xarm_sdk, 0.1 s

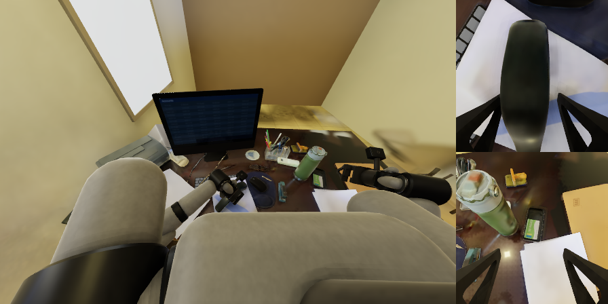R 371 -469 230, 68 -18 -71, -26 -97 0, 85. L 370 22 47, 23 -26 -94, -74 -68 1, 72. Base. Camera 62 60 678, 70 -1 -72, -1 -100 1
right.set_servo_cartesian([371.4, -469.5, 230.1, -179.9, -44.9, -15.0])
right.set_gripper_position(807)
left.set_servo_cartesian([370.3, 22.0, 47.4, 179.7, -20.5, -47.4])
left.set_gripper_position(679)
base.move(0.0, 0.0, 0.0)

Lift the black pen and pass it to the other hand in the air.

right.set_servo_cartesian([371.3, -469.4, 229.8, -179.8, -44.9, -15.0])
right.set_gripper_position(809)
left.set_servo_cartesian([376.9, 18.9, 75.7, 179.5, -23.6, -47.5])
left.set_gripper_position(693)
